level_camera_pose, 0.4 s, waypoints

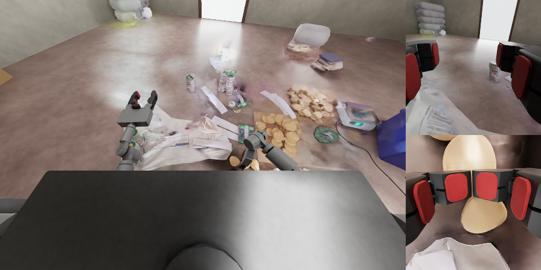R 336 965 300, 5 100 -3, -44 0 -90, 1. L -411 550 676, 0 6 100, 100 0 0, 106. Base. Camera 968, 0 86 51, 100 0 0
R584741325505600497456500410001 L397638419500506600600500500106 B500500500

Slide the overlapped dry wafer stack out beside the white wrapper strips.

R583741325505600497456500410000
